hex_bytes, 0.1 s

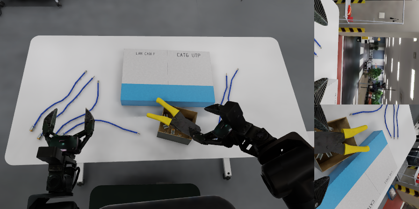R 177 718 267, -53 66 53, 66 -9 75, 84. L -240 703 300, -2 0 100, 100 -5 2, 95. Camera 862, 6 92 40, 100 -6 0

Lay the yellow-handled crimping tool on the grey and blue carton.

7F57D68188817967B81CD800800800800800800000
